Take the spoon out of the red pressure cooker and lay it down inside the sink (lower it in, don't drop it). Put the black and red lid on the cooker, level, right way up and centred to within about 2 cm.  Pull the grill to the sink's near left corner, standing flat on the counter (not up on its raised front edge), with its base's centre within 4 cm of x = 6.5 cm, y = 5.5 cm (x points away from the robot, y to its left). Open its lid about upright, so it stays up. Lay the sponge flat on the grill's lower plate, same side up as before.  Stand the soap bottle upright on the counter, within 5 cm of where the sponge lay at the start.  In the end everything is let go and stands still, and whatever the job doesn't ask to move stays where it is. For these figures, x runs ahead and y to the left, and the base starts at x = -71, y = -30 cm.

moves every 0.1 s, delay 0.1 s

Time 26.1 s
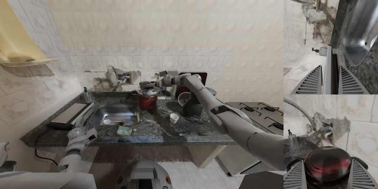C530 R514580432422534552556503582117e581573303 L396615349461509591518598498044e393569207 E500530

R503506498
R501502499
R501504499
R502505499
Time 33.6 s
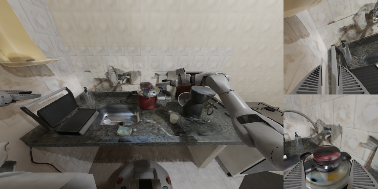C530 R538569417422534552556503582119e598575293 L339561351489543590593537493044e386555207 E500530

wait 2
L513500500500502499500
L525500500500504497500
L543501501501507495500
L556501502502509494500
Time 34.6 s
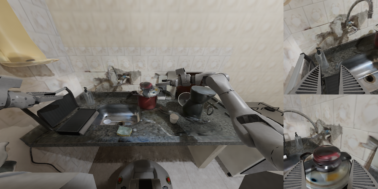C530 R538569417422534552556503582119e598575293 L377567354516544588593524471050e388561208 E500530

L558520510497513494510
L557521511496513495508
L558521511496514495511
L557520512497514495508
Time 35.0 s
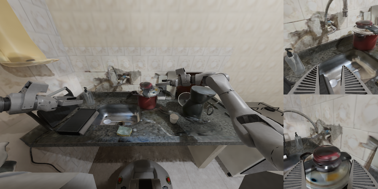C530 R538569417422534552556503582119e598575293 L403578357537548579587512452062e386562213 E500530

L555520512497513495511
L555520512496513495508
L555519513496513495511
L555518514497513495508
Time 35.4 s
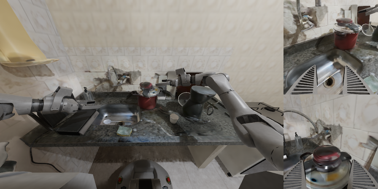C530 R538569417422534552556503582119e598575293 L428590361557550566576500434075e384562224 E500530

L553519512497516497510
L551520509498518499508
L539518500499520504507
L528516493501522508500e491467537
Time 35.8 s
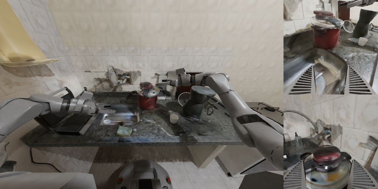C530 R538569417422534552556503582119e598575293 L451602360573552544555493417085e381558239 E500530

L517515490502522511500e492463534
L511514487502522512500
L510512487503522513500
L511510489504522512500
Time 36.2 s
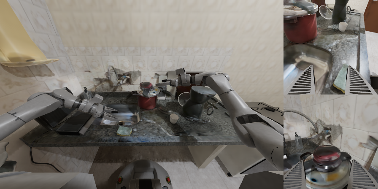C530 R538569417422534552556503582119e598575293 L459613350574564518525498403087e380548254 E500530

L512508490504522511500
L514507492504521510500e505490533
L513503497504516507500e504484528
L506497503505512506500
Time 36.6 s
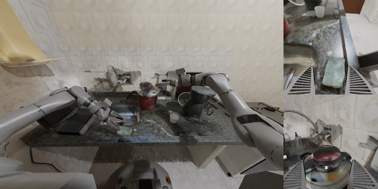C530 R538569417422534552556503582119e598575293 L465621342567574497496499400087e381545265 E500530

L501494506504506504500
L500491507503502501500
L499496504
L499498502
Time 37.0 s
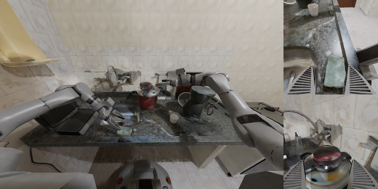C530 R538569417422534552556503582119e598575293 L465621343564576495490502400087e382542269 E500530

L500498502
L500498502
L500499502
hold
hold
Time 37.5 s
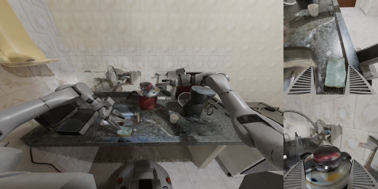C530 R538569417422534552556503582119e598575293 L465620343564576495490502401087e382542269 E500530

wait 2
L503509494
L506518488
L508527485
L509530486
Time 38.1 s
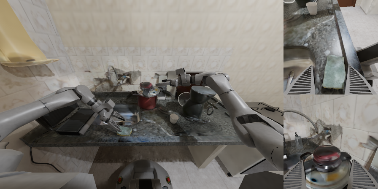C530 R538569417422534552556503582119e598575293 L467626341564576496490503401087e382542268 E500530

L507524493
L506516499e502503504
L500500500 B500500500
L500500500
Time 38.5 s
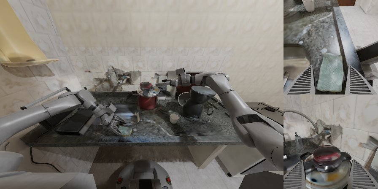C530 R538568421422534553557503582119e597575296 L467629344564576495489503401088e380543273 E500530

L501503498
hold
hold
L493501501500502500492
L487500502500504500492
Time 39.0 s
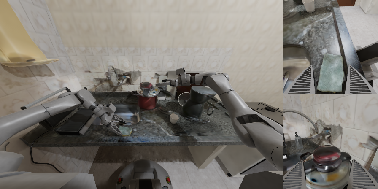C530 R538568421422534553557503582119e597575296 L466630343564576494488502401084e381543273 E500530

L485499504500505500492
L484498505500505500495
L491501505501503500500
L497500509503501500500
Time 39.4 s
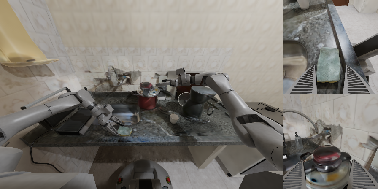C530 R538568421422534553557503582119e597575296 L460631344563576489481501402075e381543276 E500530

L503506503
L506508500
L506508499e501496505
L506509498e501495505
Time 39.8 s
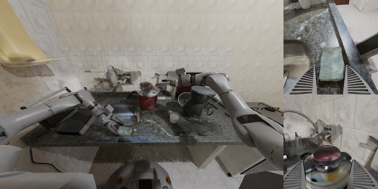C530 R538568421422534553557503582119e597575296 L462635343563576488481501402075e382543277 E500530

L502499505502500500460
L501498503501500500460
L501498501500500500460
L501499500500500500460
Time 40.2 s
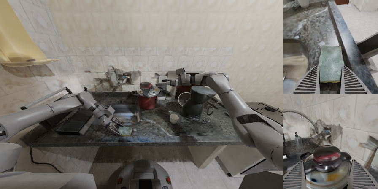C530 R538568421422534553557503582119e597575296 L463635344563577490481503402057e382542278 E500530

L501499500500500500460
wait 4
L498488504500497500490
L497476508500495500490
L488465518501488499490
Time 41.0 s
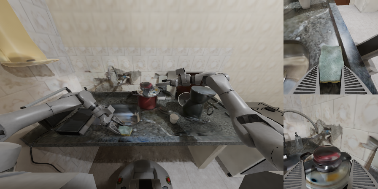C530 R538568421422534553557503582119e597575296 L463630345564576491484502401057e381539276 E500530

L481460525501482499490
L468473526500478500490
L462486526499475499490
L458493526499474499490
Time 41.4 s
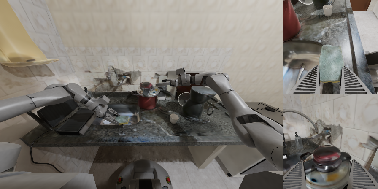C530 R538568421422534553557503582119e597575296 L454617357566574512515503401057e378530269 E500530

L457493525499474499490
L458507516495472497490
L455512515494470496490e498511473
L452513516494469497490e496522473
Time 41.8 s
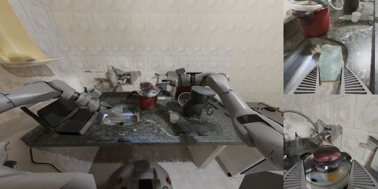C530 R538568421422534553557503582119e597575296 L440607372560571537546506412057e377529259 E500530

L453514515494469496490
L456513508495472496490
L454505508497474497490
L447509499496475499490e500537479
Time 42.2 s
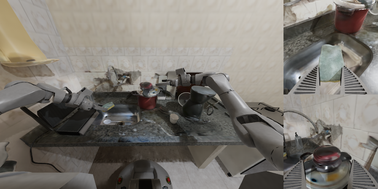C530 R538569417422534552556503582119e598575293 L420608376542571557580501440057e378539245 E500530

L441511492496476500490e502536478
L441510485498479500490
L439516477497482502490
L441522473495483502490
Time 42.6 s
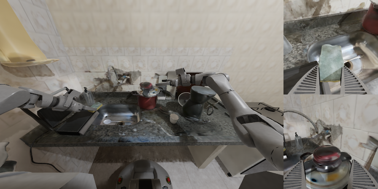C530 R538569417422534552556503582119e598575293 L394611371522573564594501467057e379549236 E500530

L442520473496483502490
L454516479497487502490
L467513483497491501490e500495489
L481506491498495500490e498491493
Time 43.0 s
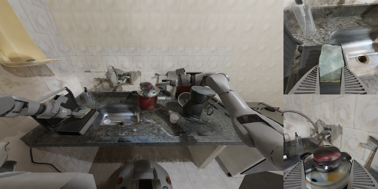C530 R538569417422534552556503582119e598575293 L375616363508576564599502485057e380552230 E500530

L493504496
hold
hold
hold
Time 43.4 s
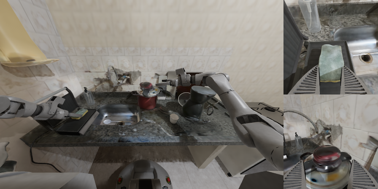C530 R538569417422534552556503582119e598575293 L374617362507577563599502486057e379550229 E500530

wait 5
L499506500
L499511500
L499514499
L499513499501500501490
L499508499501500501528e500496495
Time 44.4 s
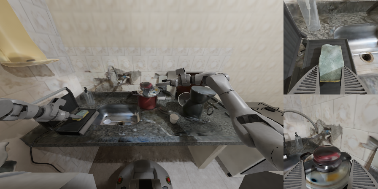C530 R538569417422534552556503582119e598575293 L373622363507577564599503486057e379551229 E500530

L500504499500500500528e499494498
L498501499500500500524
L499500500500500500505
hold
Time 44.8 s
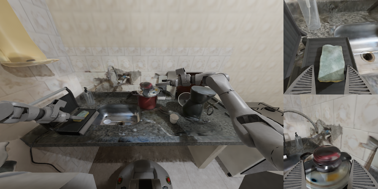C530 R538569417422534552556503582119e598575293 L374623363507576564599503486082e379550228 E500530

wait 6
L502488504
L503476507500499500500
L502467522505494501505
L502464534509489503505
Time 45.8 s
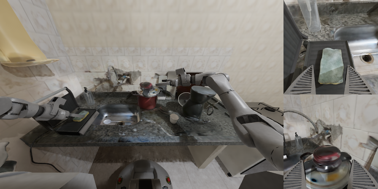C530 R538569417422534552556503582119e598575293 L373616366503576565599504490085e380552231 E500530

L503473541513485502508e508530514
L502480545515483502506e511534513
L498489544515482503509
L501486545516482502507
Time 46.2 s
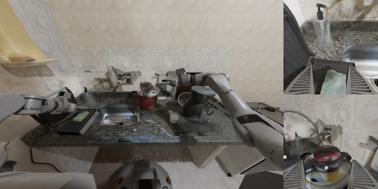C530 R538569417422534552556503582119e598575293 L372610382482563576598509515094e384564238 E500530

L501486545516482502509
L501485544516482502506e522532530
L501485543516482502508e525529534
L497486542515482502507
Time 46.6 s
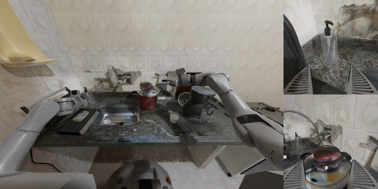C530 R538569417422534552556503582119e598575293 L371606400459545579590509542103e393578249 E500530

L499488534513486500507
L499489527510489500500
L500495514505494500500e517512516
L501497505e510508505
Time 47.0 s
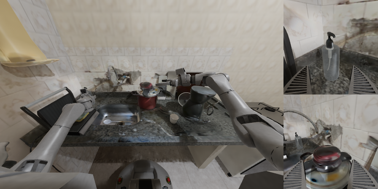C530 R538568421422534553557503582119e597575296 L370603416446533577583505556109e399585264 E500530

L502500501
hold
hold
hold
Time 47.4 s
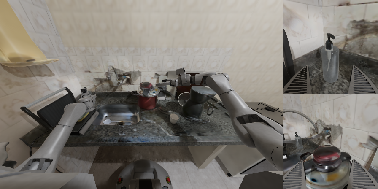C530 R538569417422534552556503582119e598575293 L370603411446534577582504557109e402586262 E500530

hold
L493504509
L486508519
L477512531
L470513539
L471511536
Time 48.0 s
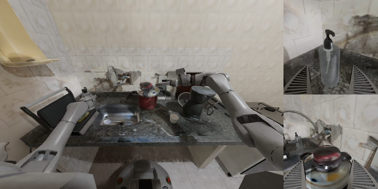C530 R538569417422534552556503582119e598575293 L363610422446535577583504556109e403583269 E500530

L475507531
L480505526
L483504522
L491500513501500499460
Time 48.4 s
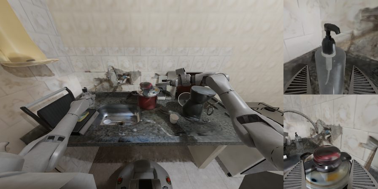C530 R538568421422534553557503582119e597575296 L354613438446534577583504556109e402577283 E500530

L497498505501500499460
L500498501501500500460
L500499500500500500460
L500500500500500500460
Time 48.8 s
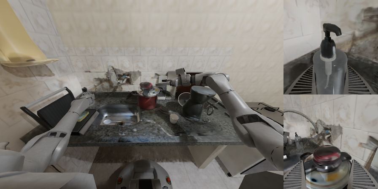C530 R538568421422534553557503582119e597575296 L353613439447534577583503556080e402576286 E500530

L500500500500500500460
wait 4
L503489500
L506477500
L519470494501505500490
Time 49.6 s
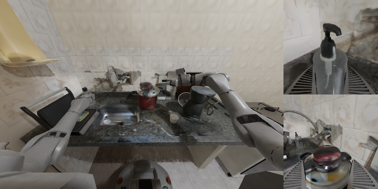C530 R538568421422534553557503582119e597575296 L355610439447535578583503555080e401576283 E500530

L532469488501511500490
L544486478499516502490
L553499472499520502490
L556506468498521501490
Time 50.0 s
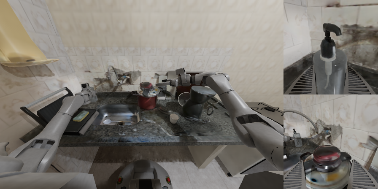C530 R538569417422534552556503582119e598575293 L374600428465533588593502537080e397577267 E500530

L555507467498521501490
L556507467499521502490e488499457
L556507466499520502490e490497461
L555509464498520501490
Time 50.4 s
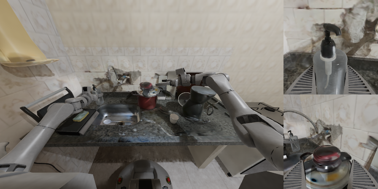C530 R538569417422534552556503582119e598575293 L398600415492533594600503508079e391576250 E500530

L554507463499520501490
L551506461499518501490
L551507459499517501490
L550507456499517500490
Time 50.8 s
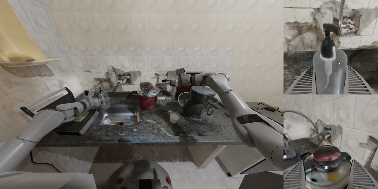C530 R538569417422534552556503582119e598575293 L420600400517533593598503481079e388572237 E500530

L548508454499516500490
L545509453500515501490e502496467
L544509451500514501490e503497467
L543508450499513500490
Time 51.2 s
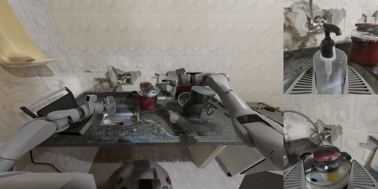C530 R538569417422534552556503582119e598575293 L439602382537533587591504459079e387568224 E500530

L543508450499514500490
L543507450499514500490
L542507451499513500490
L542506452500513500490
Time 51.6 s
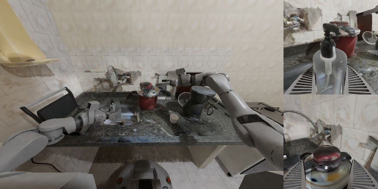C530 R538569417422534552556503582119e598575293 L457604362554534577581503442079e388565214 E500530

L541505453500513500490e505495479
L531504464500510500490e505497484
L521502474500507500490
L511501486500503500490
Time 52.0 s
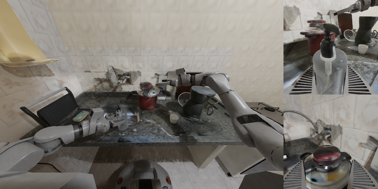C530 R538569417422534552556503582119e598575293 L471605347565533568572503430079e389563208 E500530

L503501495
hold
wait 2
L499508500
L499515500
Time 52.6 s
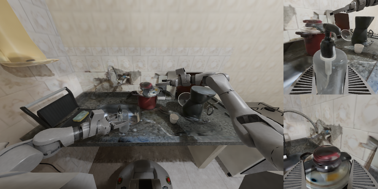C530 R538569417422534552556503582119e598575293 L472606345566533568571503430079e389563207 E500530

L498515501
L498512501
L499509501
L499507501
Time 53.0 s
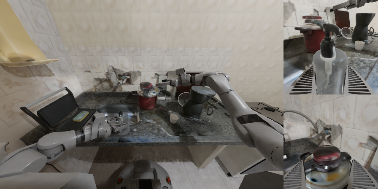C530 R538569417422534552556503582119e598575293 L472612345565534568571503430079e389564208 E500530

L500503501500501500538
L500500501500501500538
L500500500501500500532
L500500500500500500507
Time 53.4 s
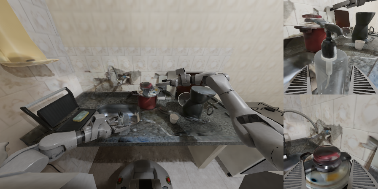C530 R538569417422534552556503582119e598575293 L472613346566533568571504430114e389565208 E500530

hold
hold
hold
hold
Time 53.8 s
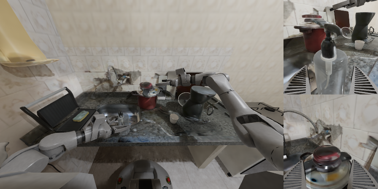C530 R538569417422534552556503582119e598575293 L472613345566533568571503430114e390563206 E500530

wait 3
L492495492
L484489484
L476484470
L469480461
L474485465
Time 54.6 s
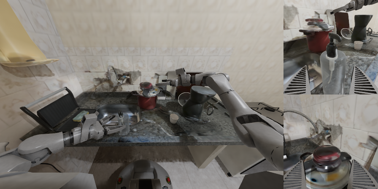C530 R538569417422534552556503582119e598575293 L460605336565533568571505429114e391558198 E500530

L480490473
L490495485
L499500494
L502500498
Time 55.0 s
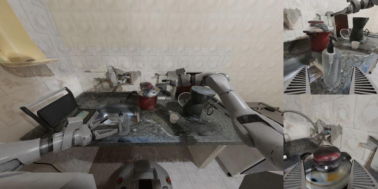C530 R538569417422534552556503582119e598575293 L455603330565534568571503430114e394552190 E500530

L502499498
L502499498
L501500499
hold
hold
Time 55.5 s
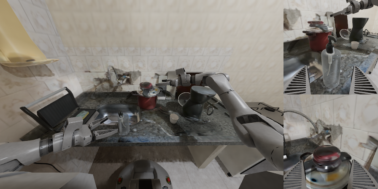C530 R538569417422534552556503582119e598575293 L456602330566534568571503430114e394552189 E500530

hold
hold
hold
hold
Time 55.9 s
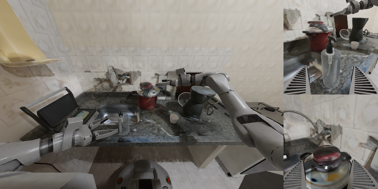C530 R538569417422534552556503582119e598575293 L456602330566533568571503430114e394552189 E500530

hold
hold
hold
hold
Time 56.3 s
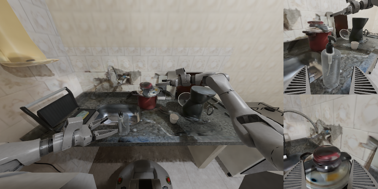C530 R538569417422534552556503582119e598575293 L456603330566534568571503430114e394552189 E500530

hold
hold
hold
hold
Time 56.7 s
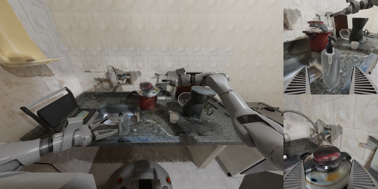C530 R538569417422534552556503582119e598575293 L456603330566534568571503430114e394552189 E500530

done
